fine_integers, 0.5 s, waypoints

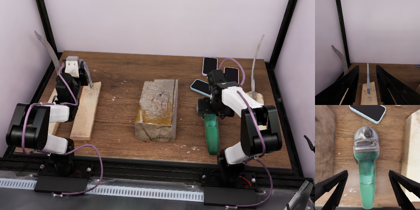R 253 -252 110, 46 1 -89, 2 -100 0, 87. L 339 306 256, 99 7 13, 7 -100 0, 35. Camera -668 -92 1045, 71 5 -70, 8 -100 0
25302,-25240,10988,-30489,-282,-7442,8738,33852,30592,25604,-20428,-709,-23227,3524

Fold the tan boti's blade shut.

25302,-25240,10987,-30489,-282,-7442,8780,34960,30792,25024,-20765,-713,-22978,3084
